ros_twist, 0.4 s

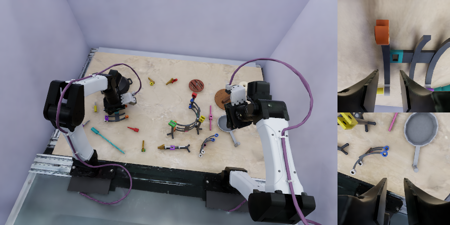R 215 -279 204, 39 18 -90, 42 -91 0, 27. L 313 303 17, 0 0 -100, -94 -33 0, 35. Camera -118 -37 864, 47 3 -88, 10 -99 2

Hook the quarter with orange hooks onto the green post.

right_twist: {linear: {x: 0.000, y: 0.000, z: 0.000}, angular: {x: 0.00, y: 0.00, z: 0.00}}
right_gripper: {position: 0.028}
left_twist: {linear: {x: 0.000, y: -0.001, z: 0.000}, angular: {x: 0.00, y: 0.00, z: 0.00}}
left_gripper: {position: 0.035}
